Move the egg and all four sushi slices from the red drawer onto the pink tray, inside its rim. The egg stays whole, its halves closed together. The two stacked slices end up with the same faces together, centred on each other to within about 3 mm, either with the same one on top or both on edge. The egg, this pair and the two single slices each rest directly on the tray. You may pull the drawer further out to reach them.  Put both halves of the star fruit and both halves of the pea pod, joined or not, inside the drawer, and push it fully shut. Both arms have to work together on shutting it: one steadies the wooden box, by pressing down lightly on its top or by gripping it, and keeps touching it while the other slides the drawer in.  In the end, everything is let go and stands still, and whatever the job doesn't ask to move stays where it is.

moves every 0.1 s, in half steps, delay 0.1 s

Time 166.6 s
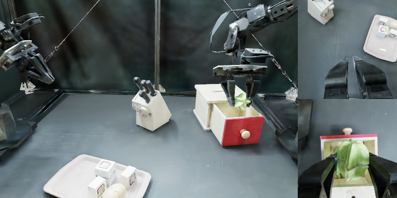C524 R567576408503588453401497487039 L437552404575566502504499400003

R497530510502502504490 L540450502
R493536514504504506490 L548444503500496498500
R495530510504504504490 L538454504
R493526510514502507490 L544456501
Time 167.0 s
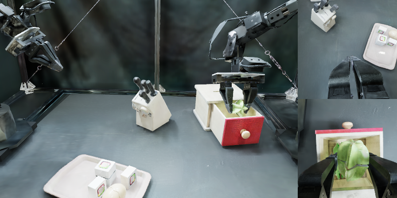C524 R567582410501589454401495488039 L444545404574567504506499400000

R493526508525502510490 L554450503500498500500
R494518506521500509490 L542458503
R494516504527500508490 L548458505498496498500
R492516506533502510490 L557452507
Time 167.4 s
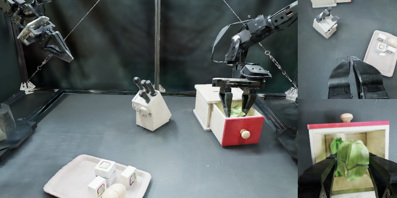C524 R566587412496593464401492489039 L451538404574568505507499400000

R492512502527500508490 L544462505
R490512505527498512490 L549464507500496498500
R490514507533500516490 L561458508
R490510505525500512490 L547466507
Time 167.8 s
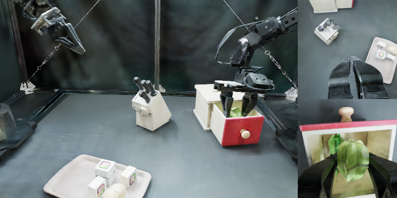C524 R566590413491598480401488489039 L460533405573568505508499400000

R490512505527498512490 L553464511500496496500
R491514509531500516490 L563462510
R488510505525500512490 L549468509
R492502500512498507490 L551470513500496496500
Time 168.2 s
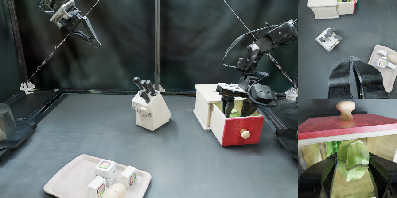C524 R565592415483599496402483488039 L470530406572569506510499400000

R496502500 L563466514
L549470513
L547472513
L547472513500498496500
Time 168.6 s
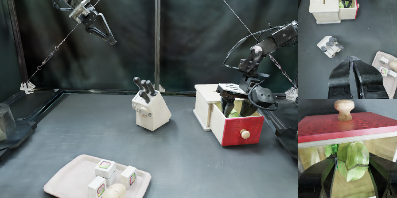C524 R564592415481598500403482487039 L479528408571570507511499401000

L547472515
L529474508
R500500498500500500514 L525476508500498494500
R500500498500500500514 L523476509500498494500
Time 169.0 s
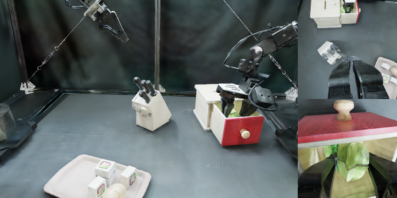C524 R564592415481598500403481486040 L487527410571570508512499401000

R500500498500500500510 L523478511500498494500
L519474511500498494500
L517476509502498494500
L514476507502498494500
